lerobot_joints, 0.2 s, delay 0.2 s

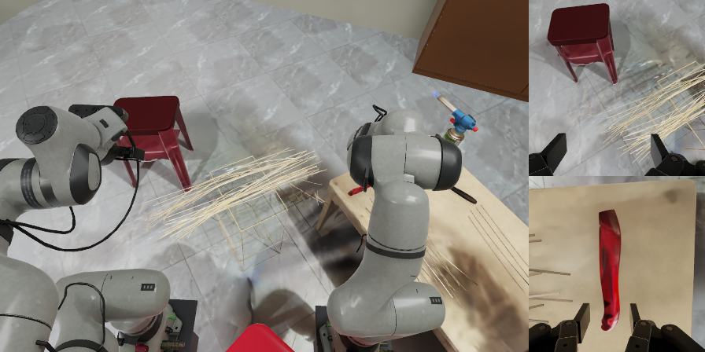R joints 6 33 -20 -118 19 148 -146, 565 -457 28, 0 0 -100, 89 46 0, 46. L joints 6 -63 4 -160 1 126 7, 348 362 415, 49 1 -87, 1 -100 -1, 88. Camera -176 -32 1124, 56 1 -83, 4 -100 2
{"right_j1.pos": 6.4, "right_j2.pos": 33.2, "right_j3.pos": -20.5, "right_j4.pos": -118.3, "right_j5.pos": 19.3, "right_j6.pos": 147.8, "right_j7.pos": -145.6, "right_grip.pos": 53, "left_j1.pos": 6.2, "left_j2.pos": -63.5, "left_j3.pos": 4.3, "left_j4.pos": -160.3, "left_j5.pos": 1.3, "left_j6.pos": 125.5, "left_j7.pos": 7.0, "left_grip.pos": 100}

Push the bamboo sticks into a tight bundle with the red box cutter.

{"right_j1.pos": 5.8, "right_j2.pos": 34.7, "right_j3.pos": -19.8, "right_j4.pos": -117.7, "right_j5.pos": 20.3, "right_j6.pos": 148.6, "right_j7.pos": -145.7, "right_grip.pos": 8, "left_j1.pos": 6.2, "left_j2.pos": -63.5, "left_j3.pos": 4.3, "left_j4.pos": -160.3, "left_j5.pos": 1.3, "left_j6.pos": 125.5, "left_j7.pos": 7.0, "left_grip.pos": 100}
